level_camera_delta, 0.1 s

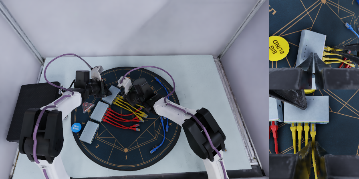R -36 808 377, -71 58 39, 49 1 87, 6. L -123 792 404, 56 64 52, 82 -51 -26, 0. Camera 837, 2 88 47, 100 -2 0

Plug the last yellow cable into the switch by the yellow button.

R499500502500501500494 L494523482489499504500
